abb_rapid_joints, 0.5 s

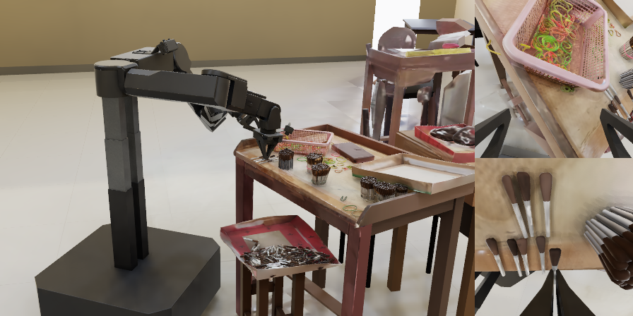R joints -90 6 111 -79 -103 -21 70, 458 34 33, -4 -4 -100, 77 -64 -1, 2. L joints 17 -36 -43 136 22 80 -67, 368 224 65, 78 -3 -63, 27 -89 37, 99. Camera 998 -1725 695, -33 88 -34, 94 35 0
T_ROB_R: MoveAbsJ [-89.7,5.5,111.3,-79.2,-103.0,-21.1,70.3], vmax, fine, tool0;
T_ROB_R: g_MoveTo 2.3;
T_ROB_L: MoveAbsJ [16.8,-36.2,-43.4,135.7,21.8,80.3,-67.3], vmax, fine, tool0;
T_ROB_L: g_MoveTo 98.9;

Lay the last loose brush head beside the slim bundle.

T_ROB_R: MoveAbsJ [-89.1,4.9,113.4,-77.9,-103.2,-20.4,69.2], vmax, fine, tool0;
T_ROB_R: g_MoveTo 0.2;
